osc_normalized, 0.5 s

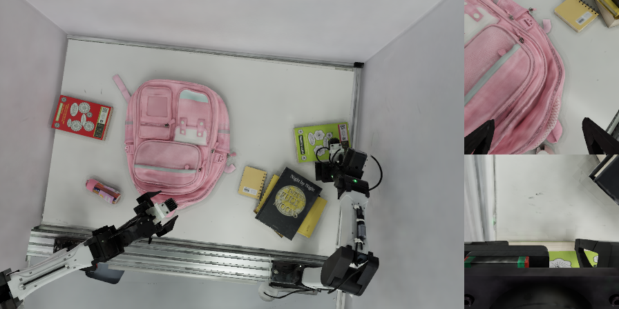R 400 -466 39, 26 3 -96, -19 98 -2, 88. L 209 87 140, 44 -44 -78, -77 -63 -8, 96. Camera 357 -126 1174, 4 1 -100, 10 -99 -1

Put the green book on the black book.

[0.001, -0.002, -0.066, 0.000, 0.003, 0.007, -0.84, 0.000, 0.000, 0.000, 0.000, 0.000, 0.000, -1.00]
